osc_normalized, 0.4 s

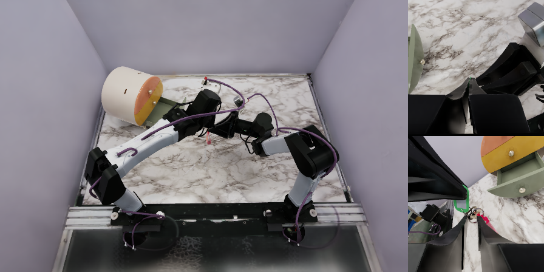R 302 1 192, 24 96 10, 81 -14 -56, 17. L 318 12 248, 74 -32 -59, -33 -94 9, 2. Camera -173 44 954, 50 -1 -87, -2 -100 0

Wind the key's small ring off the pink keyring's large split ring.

[0.000, 0.000, 0.000, 0.000, 0.000, 0.000, 0.11, 0.000, 0.000, 0.000, 0.000, 0.000, 0.000, 1.00]
